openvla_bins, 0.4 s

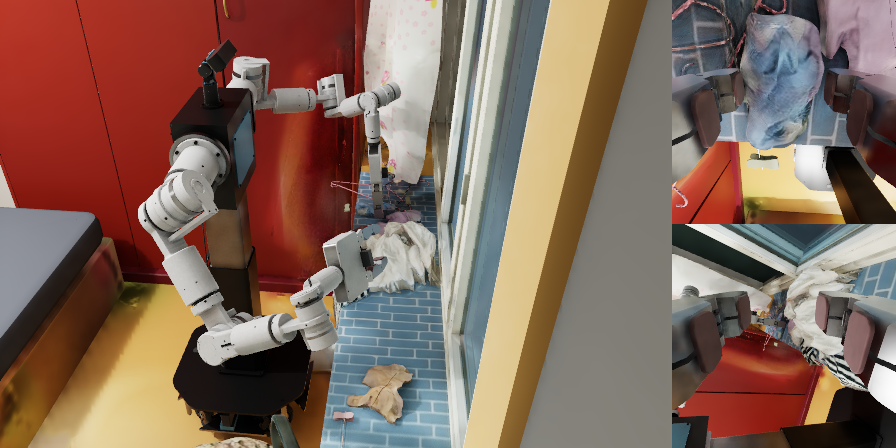R 118 59 1682, 42 -22 88, 20 97 14, 80. L 169 -66 2311, 11 80 59, -10 60 -80, 101. Camera 1276, 0 -83 -56

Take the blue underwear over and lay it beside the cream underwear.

128 128 128 128 128 128 198 128 130 129 128 128 128 254
